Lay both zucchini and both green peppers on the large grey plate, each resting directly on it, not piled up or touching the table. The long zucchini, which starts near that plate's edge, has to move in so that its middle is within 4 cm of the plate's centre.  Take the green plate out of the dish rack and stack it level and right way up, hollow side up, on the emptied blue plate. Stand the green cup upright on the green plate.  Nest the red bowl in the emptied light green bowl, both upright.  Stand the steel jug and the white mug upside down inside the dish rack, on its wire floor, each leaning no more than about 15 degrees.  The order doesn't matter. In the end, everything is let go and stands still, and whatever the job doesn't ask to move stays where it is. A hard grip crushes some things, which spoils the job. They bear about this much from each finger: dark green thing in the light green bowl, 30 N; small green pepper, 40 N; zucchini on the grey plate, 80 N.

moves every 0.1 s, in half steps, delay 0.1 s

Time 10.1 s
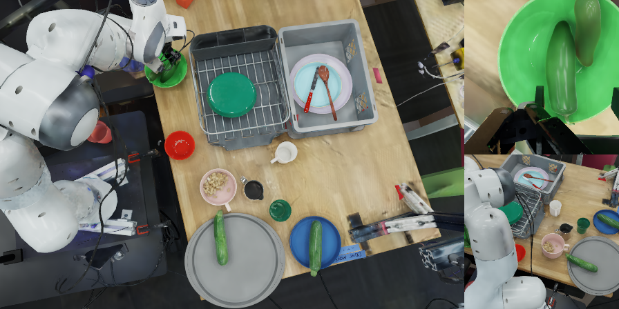C581 R441749377493600504422492562063e420607290

R505500503
hold
hold
hold
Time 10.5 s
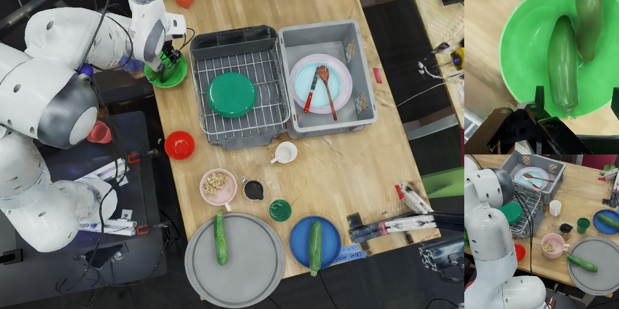C581 R442749377494600504422493562063e420607290

hold
R499530494502500504500
R500558488505500508500
R500576486508502510500
R501582484510502511500
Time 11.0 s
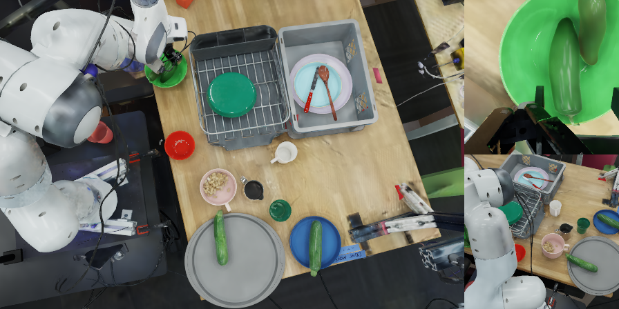C581 R442753377493600504423492563063e421609291

R500558488509498508500
R501530491507496504500
R500508496506496502500
R501494498506496502500
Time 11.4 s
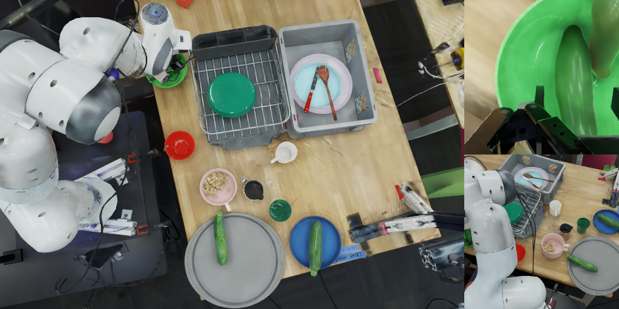C581 R441763375489599506424488564063e426614294

R500512500504496500500
R496534502504496500500
R494548501
R493556503
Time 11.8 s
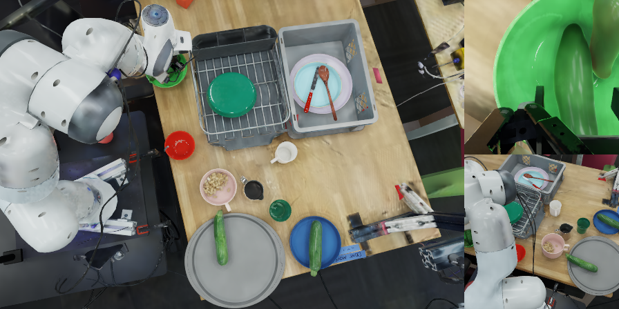C581 R441764375489599507424487564063e427615295

R494548506
R496538510
R501522510
R504510509
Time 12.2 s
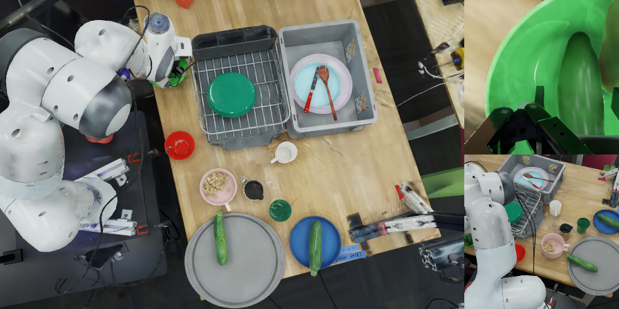C581 R440772375488599507424486563063e429619298

R504504509
R503500507
R501500506503498499473
R500502504503498499473
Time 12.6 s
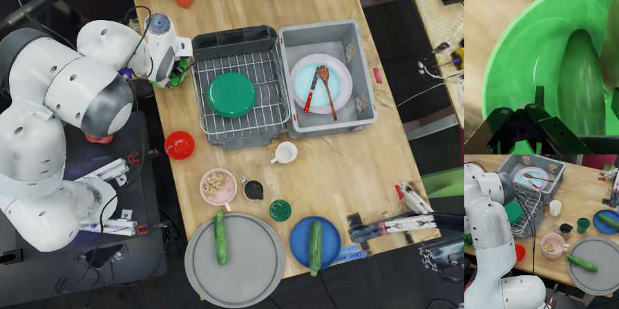C581 R440772375489599508424486563061e429620299

R501502503501498498475
R500502500500498500486
hold
hold
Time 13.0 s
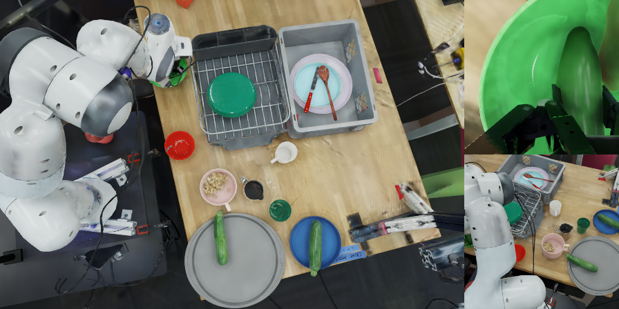C581 R440772376489599508423486563036e429620299

hold
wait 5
R501474498
R504446498
R506408494
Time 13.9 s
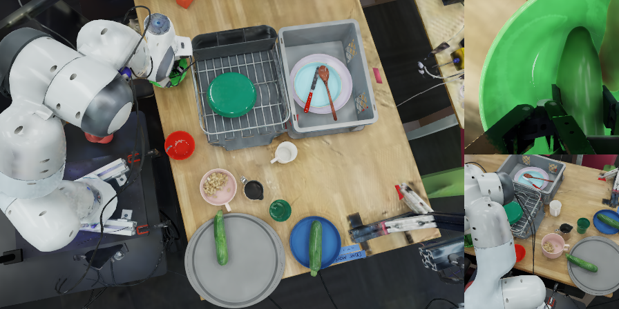C581 R441771376489599509423486562037e429619298

R504372490
R501370484
R494384475
R487422468
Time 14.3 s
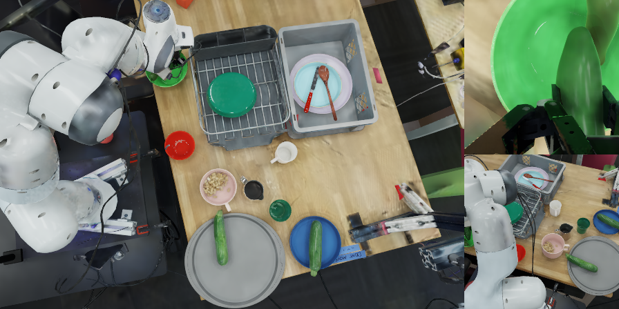C581 R444756379490599510422486562037e426613293

R483454468
R482476469
R482486472
R484486476
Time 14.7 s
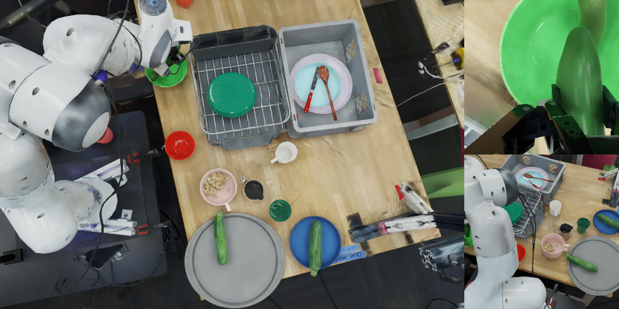C581 R443753377490599509422487561037e424609290

R485484479
R490482482
R494484487
R495490492
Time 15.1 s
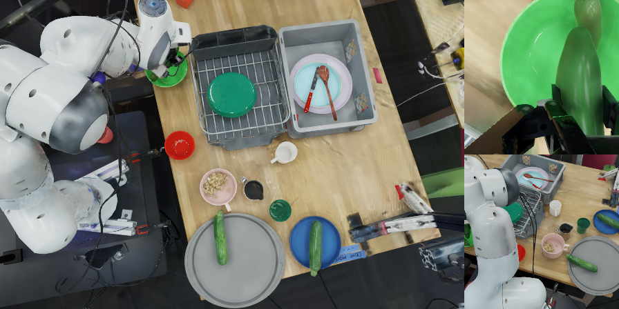C581 R442751375489599508423486562037e423608289

R498496496
hold
R501504503
R502504504
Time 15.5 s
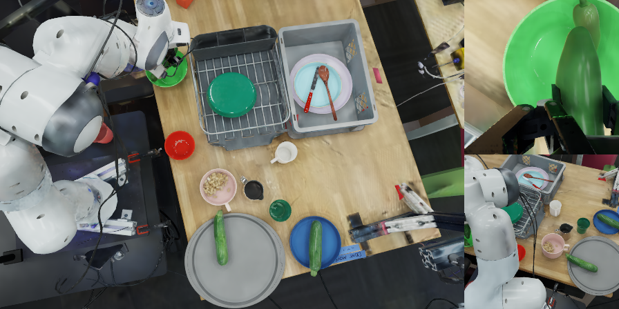C581 R441750374489599508423486562037e422607287

R502504504
R502504504
R502504504
R502504504
R502504504
R502504504
R512488484500498500500
R522472462497496501500
R543450418494490498500
R556430382491484499500
R565424352489480498500
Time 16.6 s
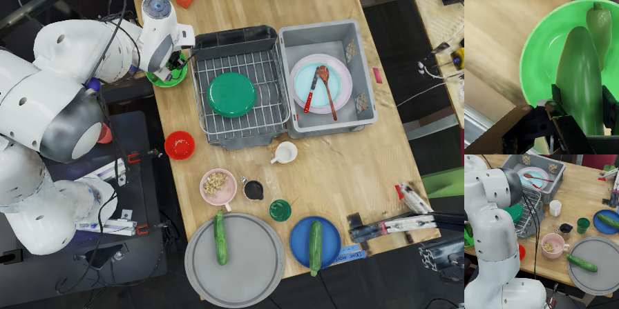C581 R447747367487599506421486559037e421604283

R569426335489478495500
R567438327487478494500
R565452323487478494500
R564464325486476496500
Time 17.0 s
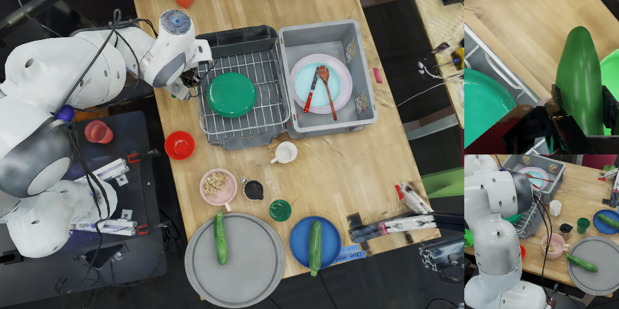C581 R460739344487599499415490551037e416597272

R568474325486476496500
R572482328486476496500
R574486327486476496500
R577490326484474495500
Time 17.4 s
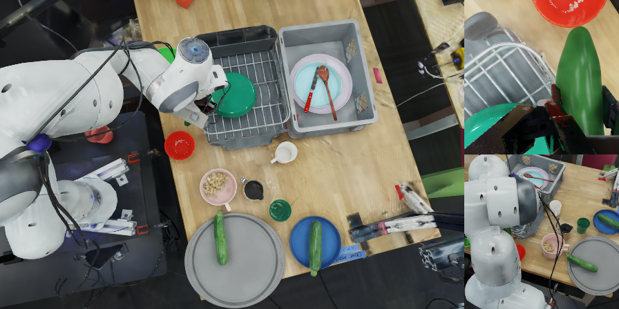C581 R471737319487599492409491542037e412594266

R580490326483474494500
R579490327483474494500
R580490328483474494500
R579490330484474495500
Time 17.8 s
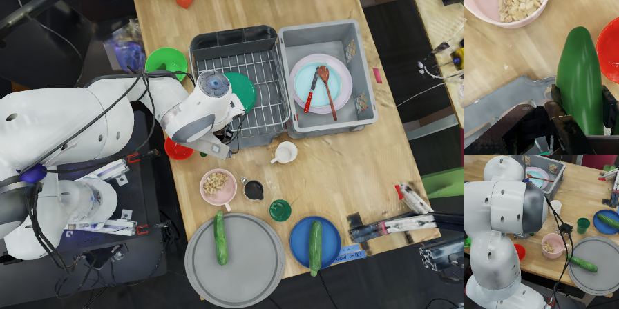C581 R484737293490598484405495531037e412593261

R579490330483472496500
R582490334483472496500
R588490338484472495500
R594494341484474495500
